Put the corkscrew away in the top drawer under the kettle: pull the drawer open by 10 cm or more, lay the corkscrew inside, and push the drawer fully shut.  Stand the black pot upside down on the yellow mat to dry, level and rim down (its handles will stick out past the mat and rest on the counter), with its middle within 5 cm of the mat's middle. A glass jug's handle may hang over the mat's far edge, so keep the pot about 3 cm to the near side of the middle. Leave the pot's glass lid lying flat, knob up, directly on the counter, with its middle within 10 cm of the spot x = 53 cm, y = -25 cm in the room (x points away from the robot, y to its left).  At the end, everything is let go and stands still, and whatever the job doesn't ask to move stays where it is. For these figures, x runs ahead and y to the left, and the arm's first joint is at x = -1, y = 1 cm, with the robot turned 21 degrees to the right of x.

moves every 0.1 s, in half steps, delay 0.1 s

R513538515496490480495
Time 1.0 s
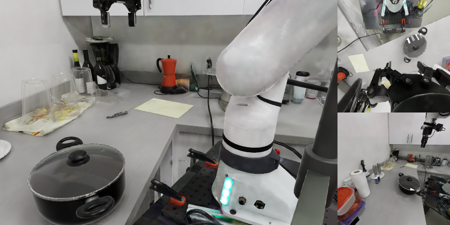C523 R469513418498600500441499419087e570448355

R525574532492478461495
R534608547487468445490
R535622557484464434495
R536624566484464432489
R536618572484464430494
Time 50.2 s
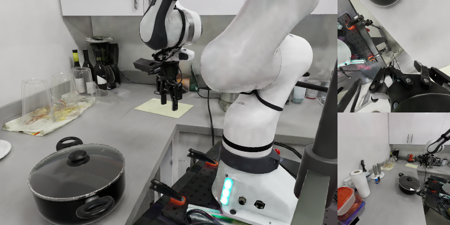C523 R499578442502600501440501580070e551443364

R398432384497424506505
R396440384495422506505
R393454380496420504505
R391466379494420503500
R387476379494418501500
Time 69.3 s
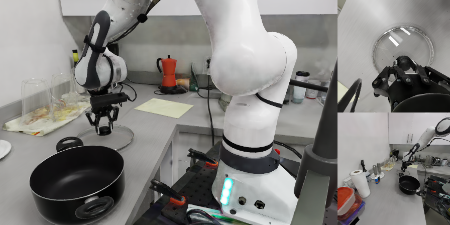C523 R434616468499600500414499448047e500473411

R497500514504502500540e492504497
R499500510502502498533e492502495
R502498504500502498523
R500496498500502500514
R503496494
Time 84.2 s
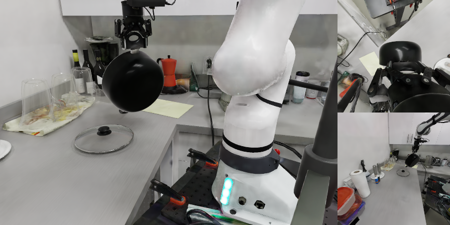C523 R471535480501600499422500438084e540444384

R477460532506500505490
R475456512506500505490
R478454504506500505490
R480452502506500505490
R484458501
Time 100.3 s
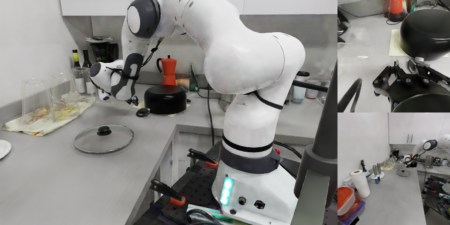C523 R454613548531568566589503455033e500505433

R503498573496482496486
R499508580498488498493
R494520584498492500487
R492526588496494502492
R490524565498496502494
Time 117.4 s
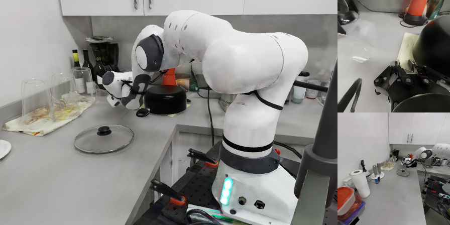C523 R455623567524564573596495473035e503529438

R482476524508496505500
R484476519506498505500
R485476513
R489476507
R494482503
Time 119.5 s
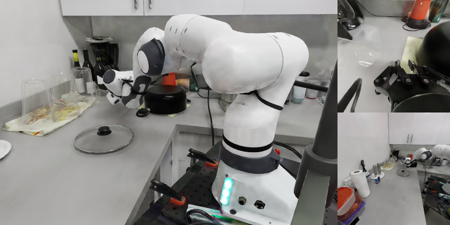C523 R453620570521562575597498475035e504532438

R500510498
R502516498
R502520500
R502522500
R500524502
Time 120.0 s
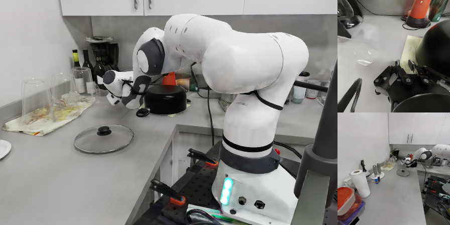C523 R453622570521563575597497475035e504531438

R500526502
R498528504
R497522506
R495518506
R495518506
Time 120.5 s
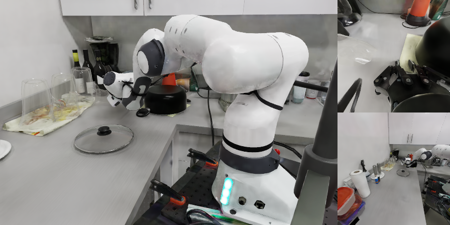C523 R454623569522563574597496475035e504532438

R497518506
R497518506
R497518508
R495518508
R495518506
R500500500500500500500
R500500500
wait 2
R500502500500502502509
R498502500502502504509
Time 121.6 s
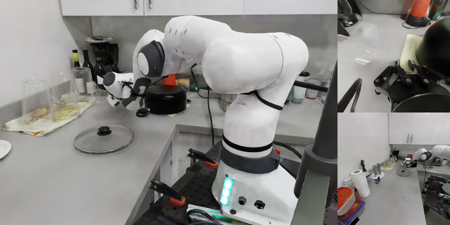C523 R454623569522563575597497474037e504533438

R498504500502502504507
R496506502
R496506502
R496506502
R496506502502500502460
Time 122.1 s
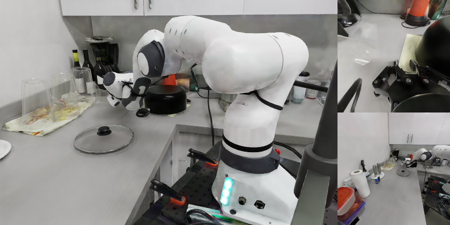C523 R454623569522563574596497474045e504533438

R496506502502500502460
R496506502502500502460
R500508502502500502469
R504508502502502502480
R504508502502502500490
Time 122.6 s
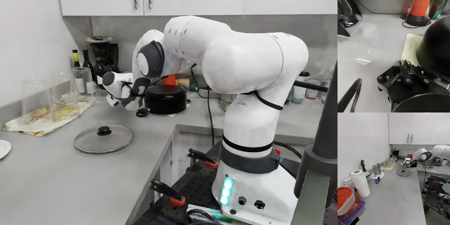C523 R453623569522563575596498474001e504533438

R504506502
R504506502
R504506502
R504506500
R504506500
R504506500
R504506500
R504506500
R504506500
R504506500
R504506500
R504506500
R504506500
R504506500
R504506500
R507506495
R509506489
R512506481
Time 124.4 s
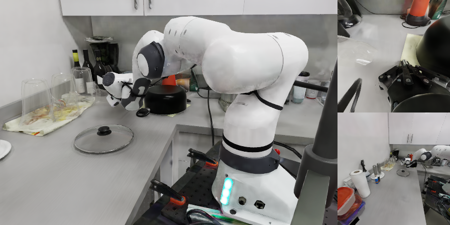C523 R453623569522562575596499473000e503533438

R514506475
R517506469
R519506466
R519506466494498499500
R520506462494498499500
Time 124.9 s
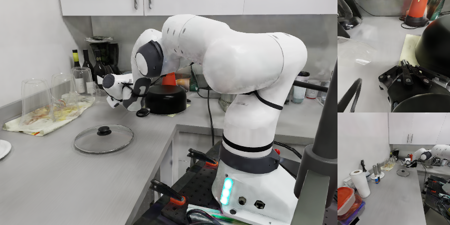C523 R454623568522561576596499473000e502531437

R520506460494498499500
R518506461494500499500
R515506465492500499500
R511506469492498499500
R509506471494498499500
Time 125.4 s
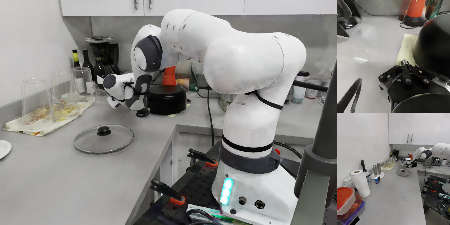C523 R456623566522561576596499473001e502527437

R509506473494498499500
R506506474
R506506474
R506506476
R506506476
R502486478
R498464480
R494444461496510502514
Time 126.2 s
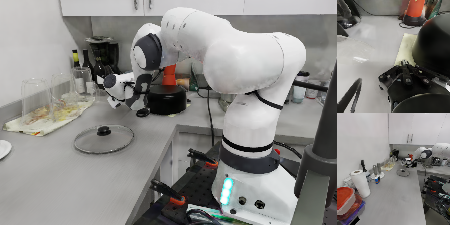C523 R456623566523561576596498473001e501524437

R489422447496520502511
R489412423498532504525
R491408405498540504516
R504428392496546502533
R519446385496548502524
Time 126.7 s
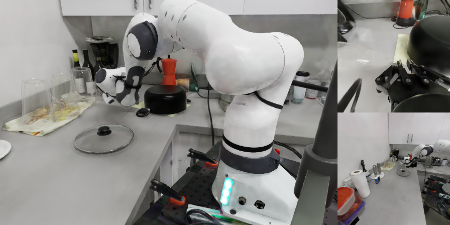C523 R454615556535562570589500455031e496516433

R532468389496546502536
R540482393496546502526
R545488400496546502537
R543488402498544504528
R529478430500530502518
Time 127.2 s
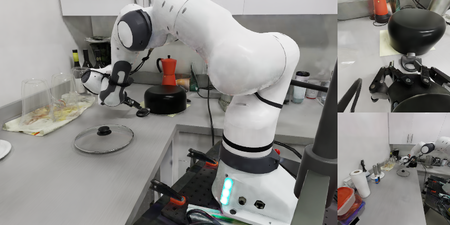C523 R461618538554564555572499430079e492511428

R514468455500518502508
R504462474500508502500
R502460482
R501460484
R499462486
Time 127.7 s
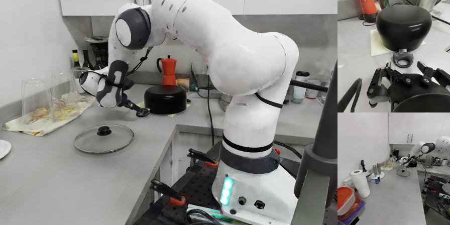C523 R463619534557564551567500425087e491509427

R499464488
R499472492
R500482496
R500494498
hold
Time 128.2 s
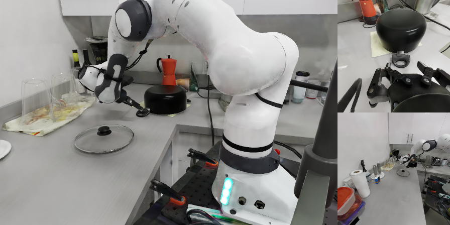C523 R463613532557565550566500425087e492504426

R500506504
R499504506
R497502508
R497502508
R497502508
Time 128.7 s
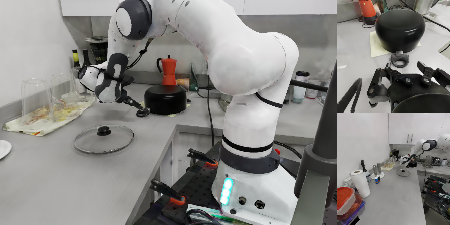C523 R463614531558564550566500425087e492504426

R497504508
R497504506
R497504506
R497504506
R497504506
R497504506
R495504506
R495502506
R497502506
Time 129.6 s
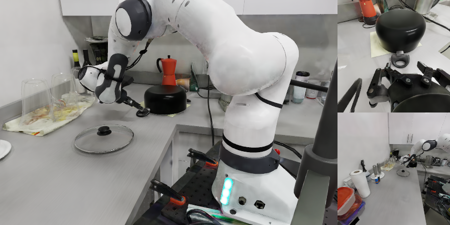C523 R463614532558564551566500425087e492504426

R498500504
hold
hold
hold
hold
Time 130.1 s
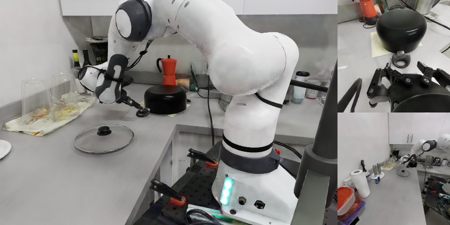C523 R463614532557564551566500425087e492506426

hold
R504518504498500498500
R505536511496500498500
R510550517494500495500
R514558521494500495500
R518546526494500495500
R520534528494500497500
R522518528
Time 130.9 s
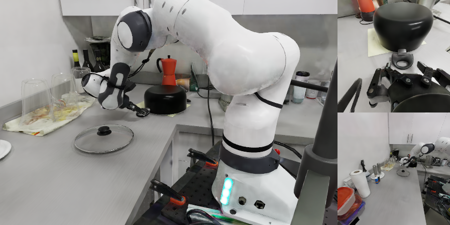C523 R466623536559564550566498425087e492512429

R522508528
R522504528
R522504526
R514502517
R507502511
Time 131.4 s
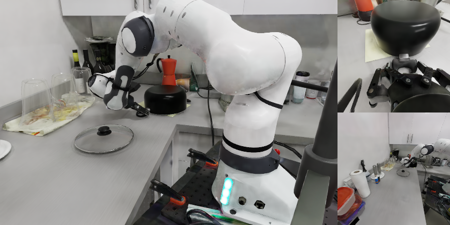C523 R471624541559564549565497424087e494515431

R500500504498498500460
R498500502498498498460
R498500500498498498460
R498500500498498498460
R498500500498498498460
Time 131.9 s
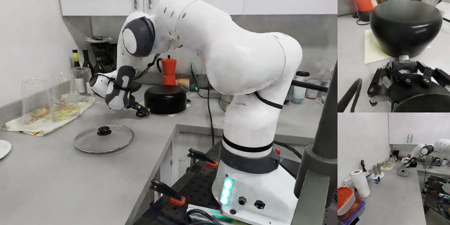C523 R471624541559564549566497425083e495516431

R498500500498498498460
hold
hold
hold
hold
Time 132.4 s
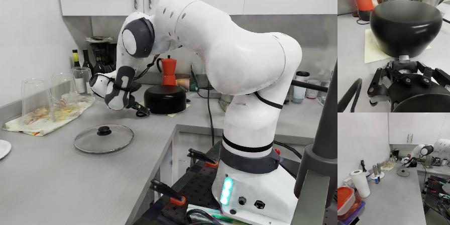C523 R471624541559564549566496425083e494516431

hold
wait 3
R498494500494500495490
R498490500487500491490
R498484502481500484490
R498482502478500482490
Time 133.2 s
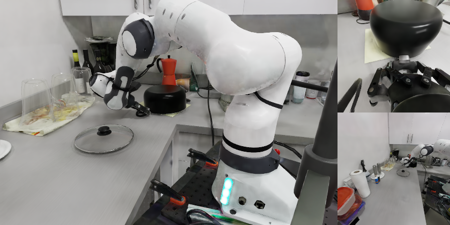C523 R471623541561564547566492425083e494518431

R500484496480500482490
R503488490483500486490
R510494483487502491490
R514494475491502493490
R519496468492502495490
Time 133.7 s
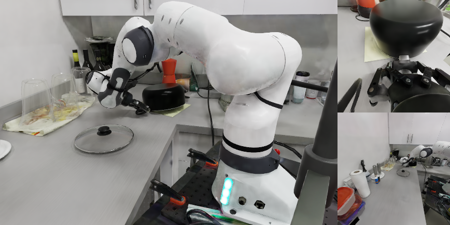C523 R470621541565563544566483427083e494521431

R521496464492502495490
R522496458492502495490
R526496454492502495490
R529496450492502495490
R531496451492504495490
R528496454494504495490
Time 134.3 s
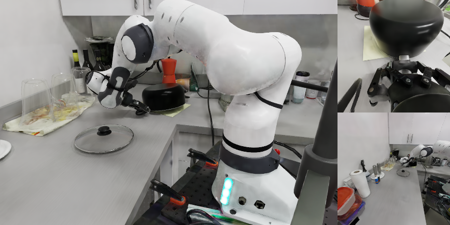C523 R471622539565563543566482427083e494520431

R528496458494504495490
R528496462494504497490
R525494466494504497490
R525494468496504496490
R525494468496504496490
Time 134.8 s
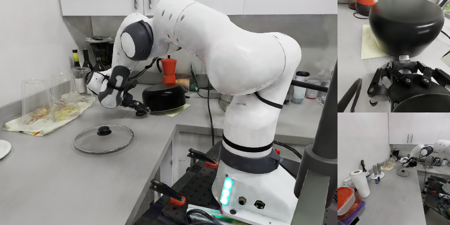C523 R471622538565563543566481427083e493517430

R525494470496504496490
R524496474496502496490
R524500480
R521504486
R519508492
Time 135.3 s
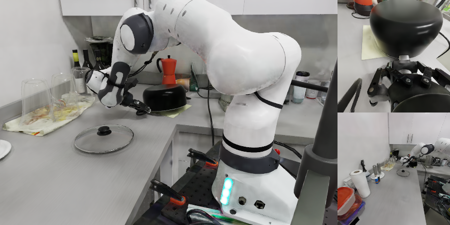C523 R473620535565563542566480427083e493513430

R514508497
R508508501
R506506503
R504506504
R502504504
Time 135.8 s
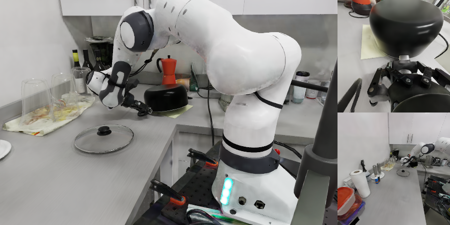C523 R475621534566563541565479427083e494512430

R502504504
R500504504
R500504504
R498504504
R498504504
R498504504
R496504504
R496502504
R496502504
R496502504
R496500504
R496500502
hold
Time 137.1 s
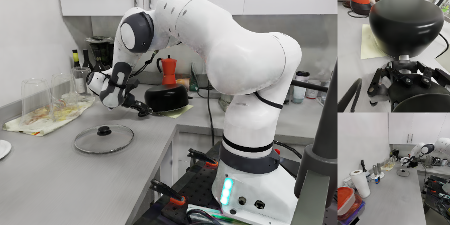C523 R475621534567562541565479427083e494513430

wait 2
R495500491
R494500483
R494502481505500507490
R494502481511500511490
R496504480518500518490
R498502480522498520490
R501496484522496518490
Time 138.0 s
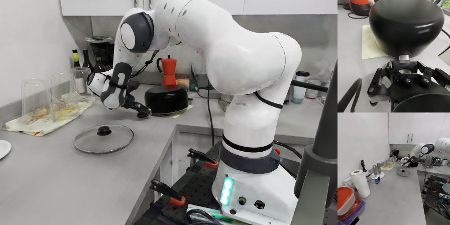C523 R474624534563564543564488424083e494512430

R505490488521494516490
R506486503515494511490
R509484513509494507490
R507484515508496505490
R504484518508496505490
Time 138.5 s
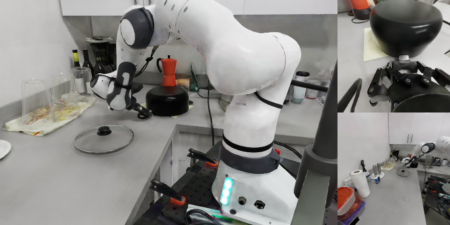C523 R474624535560565548565496424083e494510430

R504486522506496505490
R502486526506496505490
R501486530506496503490
R498486526506496503490
R494494524504496500490
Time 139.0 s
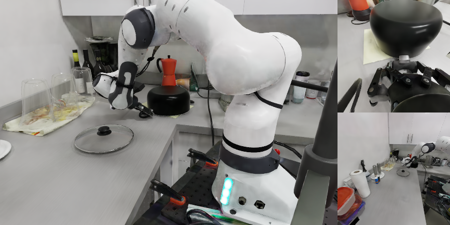C523 R476624537559565547565496424083e495510430

R492500519
R490502517502496500490
R491500513
R491500511
R491500509
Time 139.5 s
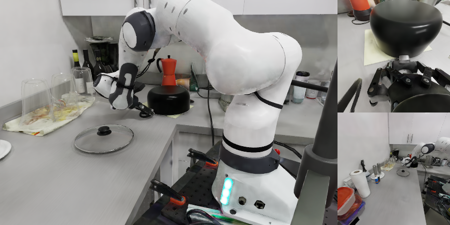C523 R476624539560564548566495425083e495511431

R493500507
R493500505
R493500505
R493500505
R493500505
R494500503
R496500504
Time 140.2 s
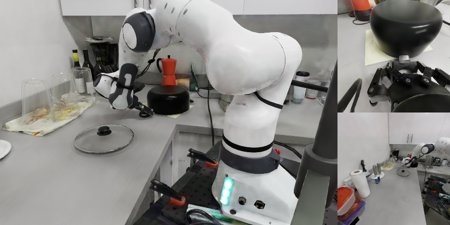C523 R475624540559564548566496425083e495512431

hold
hold
hold
hold
R500500498500500498514
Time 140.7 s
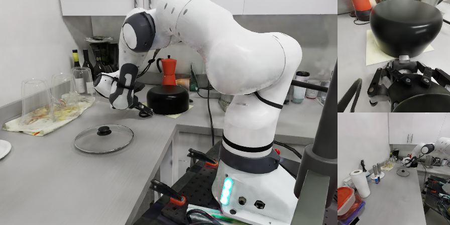C523 R475624540558565549566496425083e495512431

R500500498500500498505
R500500498500500498505
hold
hold
R504502496
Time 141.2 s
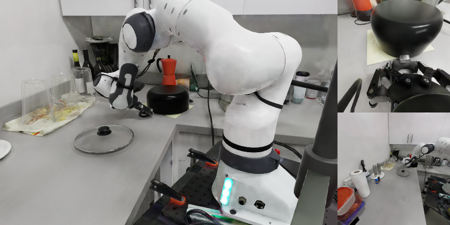C523 R474624540558565549567497426088e495512431

R504500498
R504498498
R502498498
hold
R485488485
R471478471
R458456458
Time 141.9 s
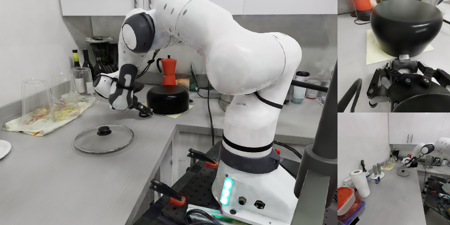C523 R473624539559564550567496426088e494511430

R450436449
R453410445
R461392442495504506500
R471380441491506509500
R481372440487506513500
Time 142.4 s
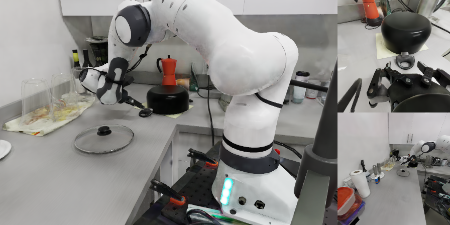C523 R462610535558562553568499426088e492504425

R491364441482506518500
R497360442478504520500
R499360442476502522500
R501360442476500524500
R507404448478500518500
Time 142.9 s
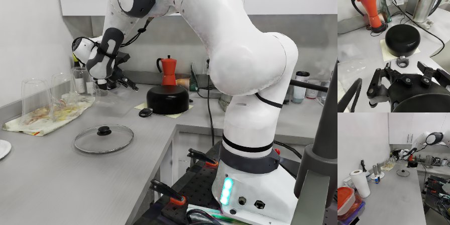C523 R457584532552570548566502425088e496488421

R512448453483500512500
R514488457485500507500
R512510461487500505500
R509512465487498505500
R507506470489498505500
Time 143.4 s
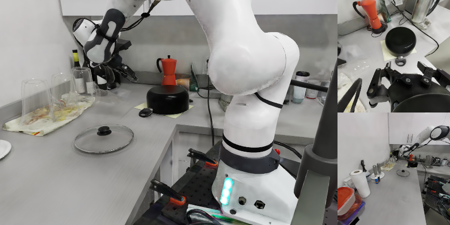C523 R458577529550574545566501425088e500480419

R506500478491498505500
R505494486496498504500
R503496492
hold
hold
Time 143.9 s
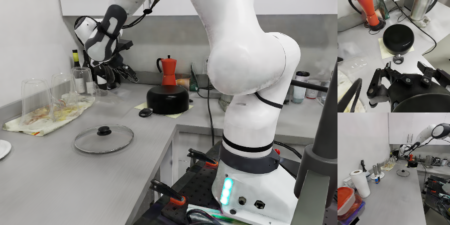C523 R459576526548577543566500425088e502477418

R498504502
R498504504
R497502506
R497502506
R497502506
R497502506
R497502506
R497502506
R497502506
R497502506
R497502506
R497500506
R497500506
